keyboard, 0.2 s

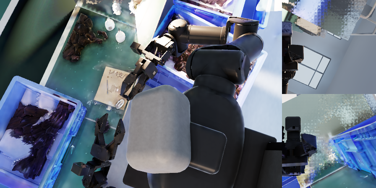R -59 887 193, -59 9 -80, 41 89 -21, 45. L -104 882 109, 29 -25 92, 83 -42 -37, 63. Camera 1084, 0 98 22, 100 0 0

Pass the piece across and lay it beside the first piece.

R> a18 r16 s16 k2 q2 j3 x11 L> x1
